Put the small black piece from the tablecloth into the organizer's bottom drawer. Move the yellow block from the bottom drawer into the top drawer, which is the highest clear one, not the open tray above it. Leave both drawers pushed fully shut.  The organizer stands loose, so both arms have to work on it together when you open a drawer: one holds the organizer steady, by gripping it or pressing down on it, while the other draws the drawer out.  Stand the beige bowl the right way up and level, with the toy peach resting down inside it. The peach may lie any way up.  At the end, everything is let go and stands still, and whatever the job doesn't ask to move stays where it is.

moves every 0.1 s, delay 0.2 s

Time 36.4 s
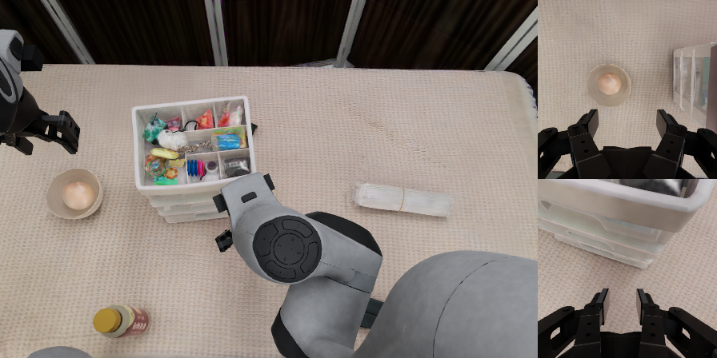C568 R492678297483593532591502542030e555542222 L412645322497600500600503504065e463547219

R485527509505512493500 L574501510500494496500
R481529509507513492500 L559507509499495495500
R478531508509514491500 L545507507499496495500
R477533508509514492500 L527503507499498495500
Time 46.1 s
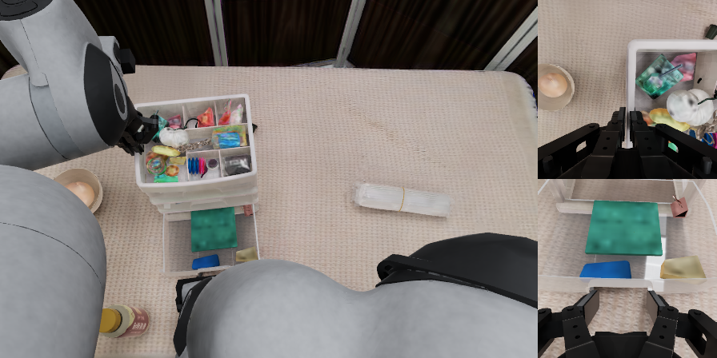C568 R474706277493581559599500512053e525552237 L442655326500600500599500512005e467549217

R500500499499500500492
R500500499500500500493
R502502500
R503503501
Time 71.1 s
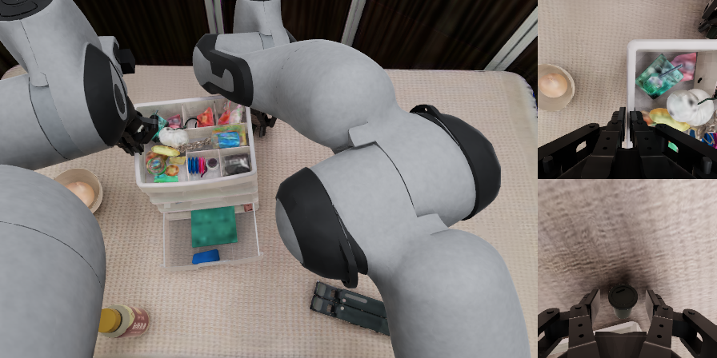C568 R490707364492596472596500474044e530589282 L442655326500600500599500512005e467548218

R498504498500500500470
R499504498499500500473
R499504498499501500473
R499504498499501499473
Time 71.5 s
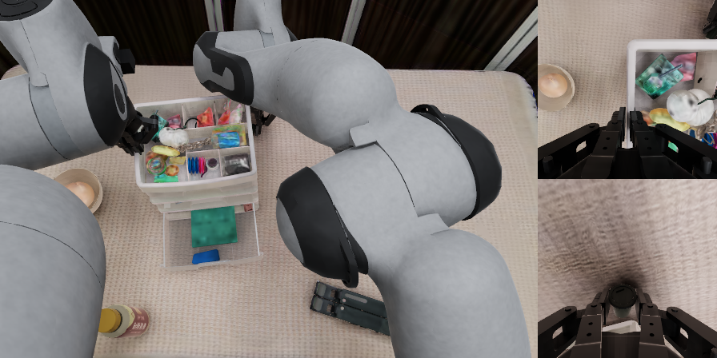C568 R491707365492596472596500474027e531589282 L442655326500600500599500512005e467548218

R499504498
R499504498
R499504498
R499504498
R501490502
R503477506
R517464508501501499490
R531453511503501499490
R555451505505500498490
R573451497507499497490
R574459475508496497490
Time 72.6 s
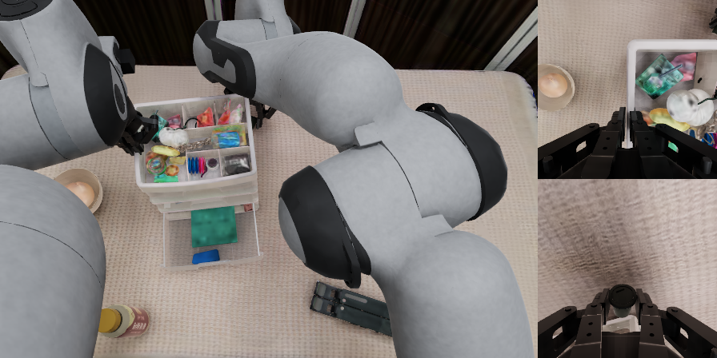C568 R493701368492596474596501473027e532587281 L442655326500600500599500512005e467548218

R565467456510494497490
R546475429511490498490
R532480408512487498490
R523483393513485498490
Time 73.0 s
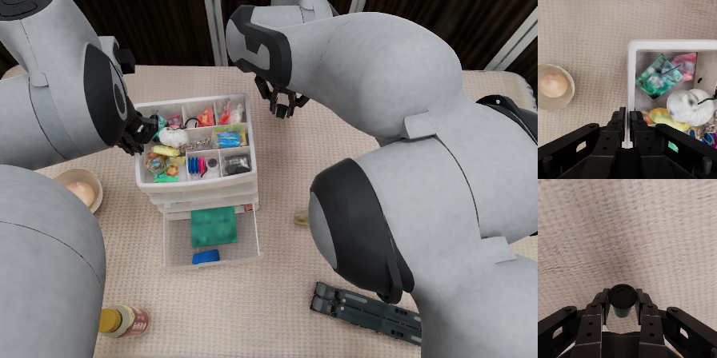C568 R511692367494598480597501475027e538574275 L442655326500600500599500512005e467548218

R520483386513485498490
R521482383514484498490
R522481384514484499490
R519481387514484500490
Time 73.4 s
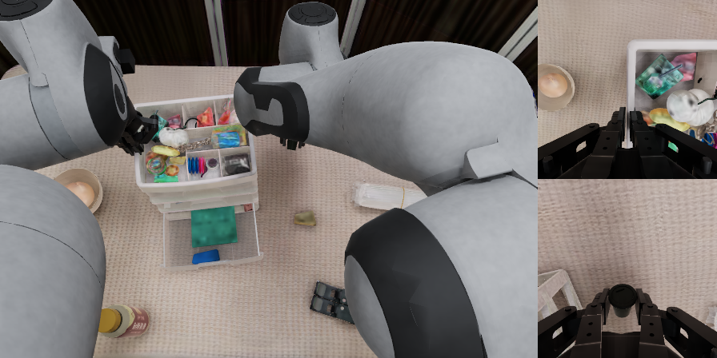C568 R515690344498600490599501488027e542558258 L442655326500600500599500512005e467548218

R514481389514484500490
R495482399514486501490
R478483409514489501490
R452484427512493502490
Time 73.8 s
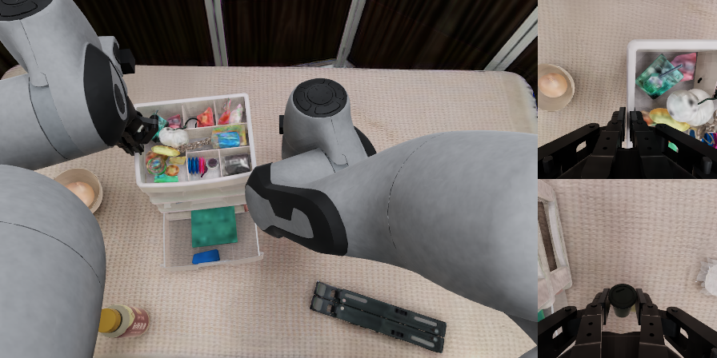C568 R518688317501600501600499504027e548546238 L442655326500600500599500512005e467548218

R434485442511496502490
R429487459509498502490
R431491471507500502490
R449502483505501501490
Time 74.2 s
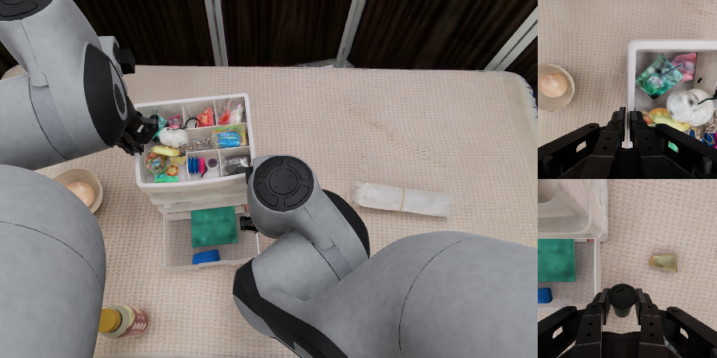C568 R502685296499599511599499512027e550542224 L442655326500600500599500512005e467548218

R464514493504501501490
R482529499
R493540502
R500541502
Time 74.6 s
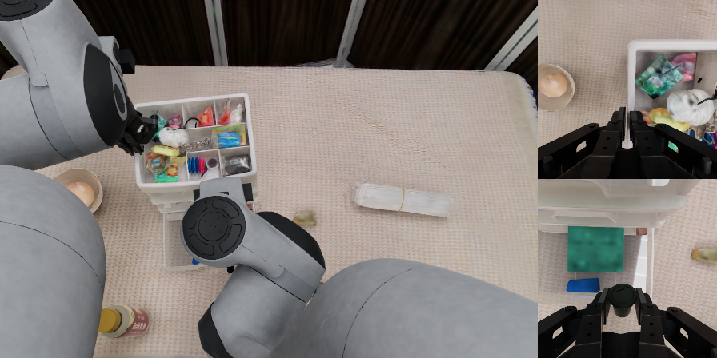C568 R485684290499599517599499513027e546543224 L442655326500600500599500512005e467548218

R502537502
R502531502
R502526502
R501523500
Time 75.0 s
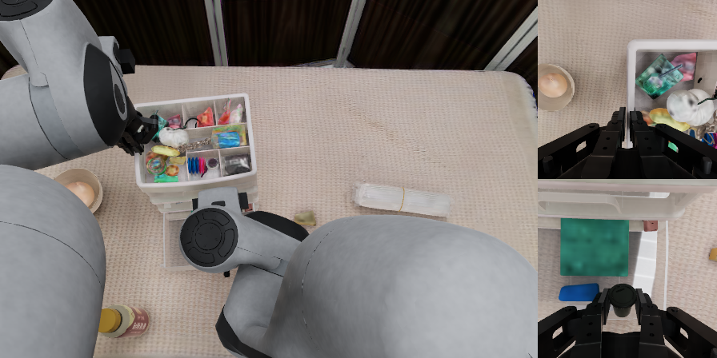C568 R484695291499599517599498513027e540546235 L442655326500600500599500512005e467548218

R500522498
R499515497
R498509496
R498503497
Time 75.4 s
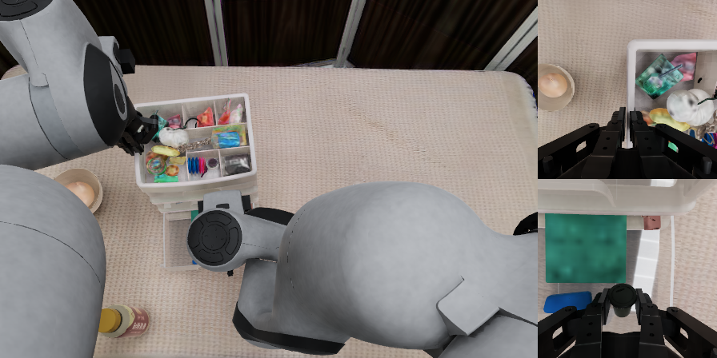C568 R484702292500599517599498512027e537550242 L442655326500600500599500512005e467548218

R499499497
R500498496
R501498496
R502499495
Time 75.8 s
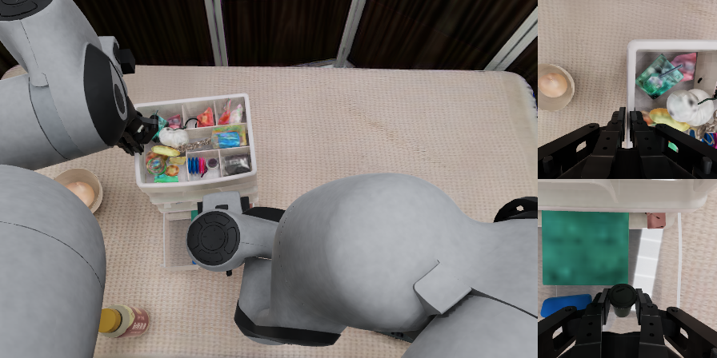C568 R484703292500599516599498512027e535551244 L442655326500600500599500512005e467548218

R503499495
R503499495
R503499496
R502498498
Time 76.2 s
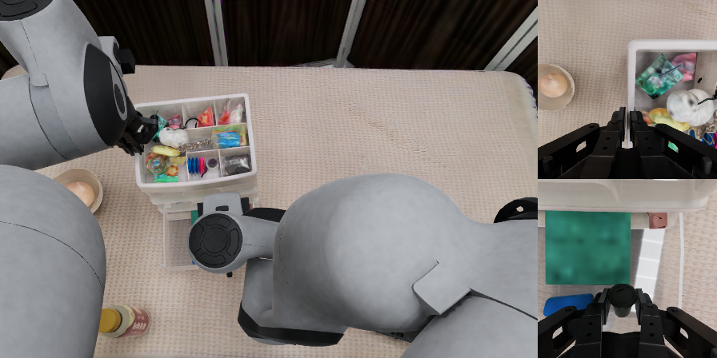C568 R483703292498599517599500512027e535551244 L442655326500600500599500512005e467548218

R502498498
R502498498
R502498499
R501498500
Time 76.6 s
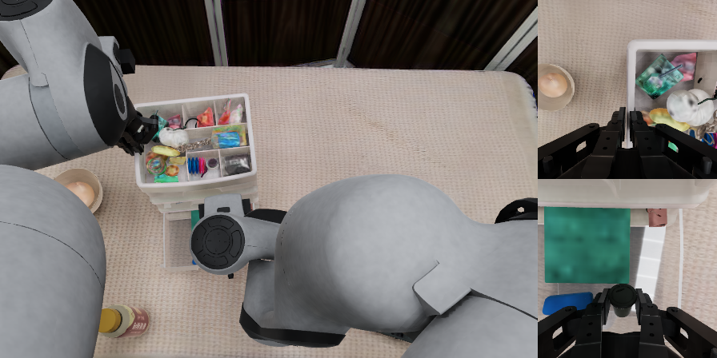C568 R484703291498599517599500512027e535551244 L442655326500600500599500512005e467548218

R500498501
R500498501
hold
hold
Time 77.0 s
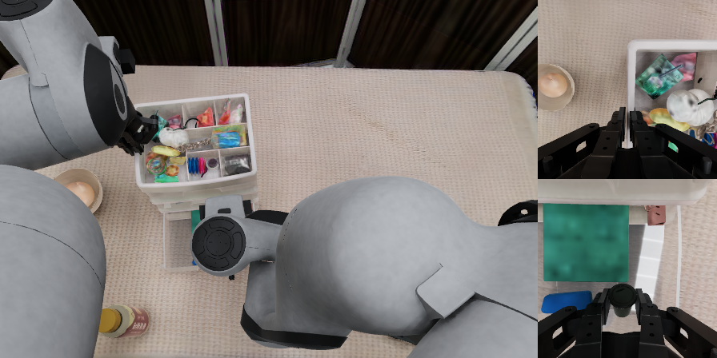C568 R484703290498599517599500512027e536551244 L442655326500600500599500512005e467548218

hold
hold
hold
R501501500500500499514
R501501500500500499513
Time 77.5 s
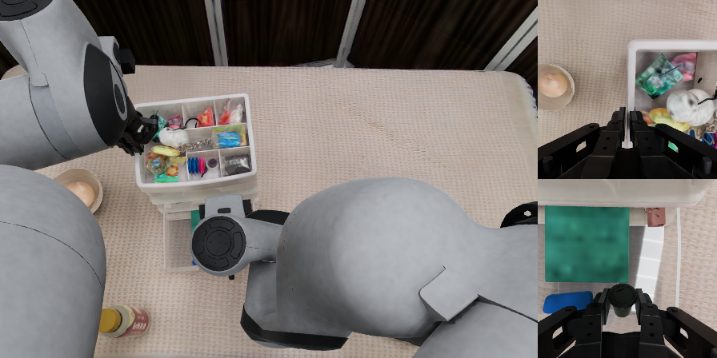C568 R484703291498598517599500512027e536550243 L442655326500600500599500512005e467548218

R501501500500500499513
R501501500500500499505
R501501500
R500501500
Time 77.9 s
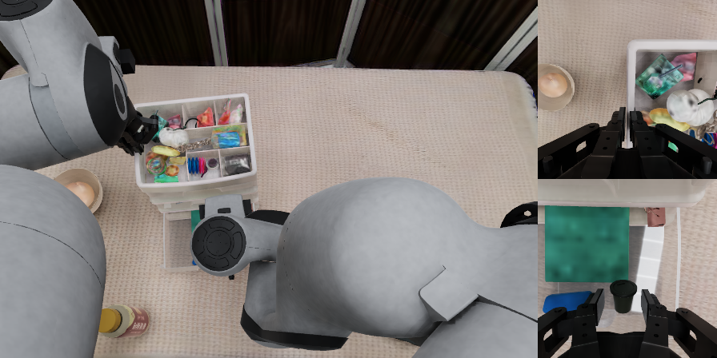C568 R484703291498598517599500512040e536550243 L442655326500600500599500512005e467548218

R500500501
hold
hold
hold
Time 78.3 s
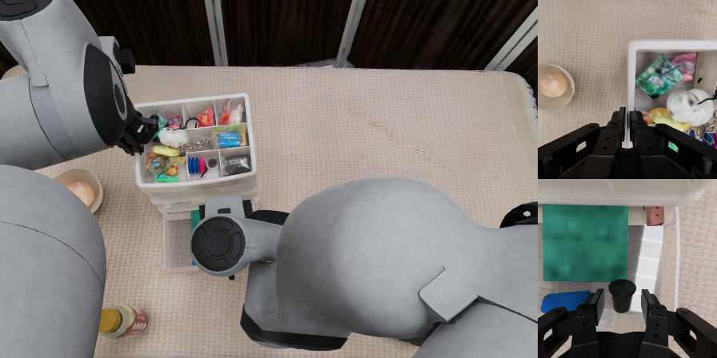C568 R484703291498599517599500512040e536550243 L442655326500600500599500512005e467548218

hold
R499486500
R499472499500500498500
R498461494501500497500
R500454489502499496500
R500462472505498492500
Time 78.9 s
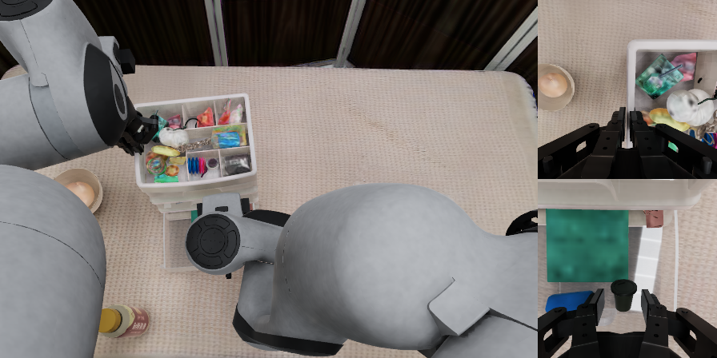C568 R483700291500599517599498511040e537549240 L442655326500600500599500512005e467548218

R500472457508498490500
R497487448509498489500
R494497446509498490500
R490513457505499493500
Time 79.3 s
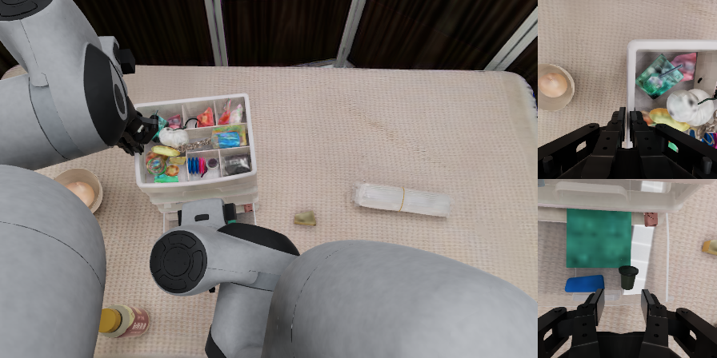C568 R481690284508597522599489512040e541545229 L442655326500600500599500512005e467548218

R487525469502500497500
R487532487501501500500
R487536499500501502500
R485531516502500505500
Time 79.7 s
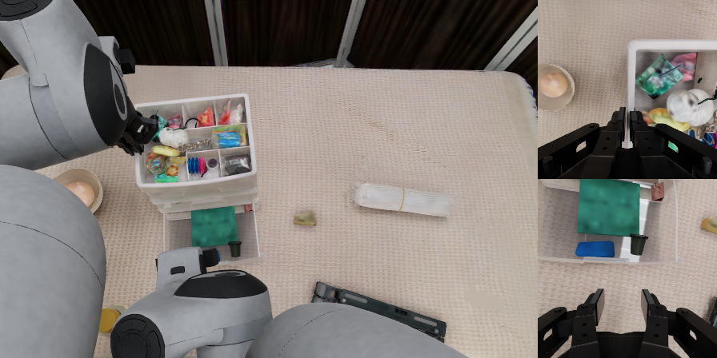C568 R478691271514594530598482512040e540544225 L442655326500600500599500512005e467548218

R483525528504500508500
R484518538507499510500
R485514543508499510500
R485512543509498510500
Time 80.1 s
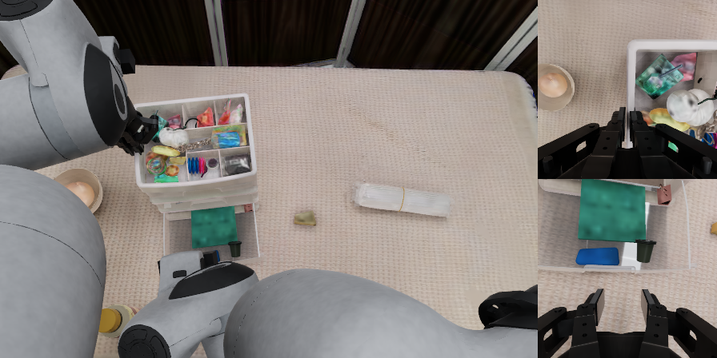C568 R477696276511592537598484511040e535547232 L442655326500600500599500512005e467548218

R485512543509498510500
R485512543509498510500
R485512542509498510500
R486513536507498509500
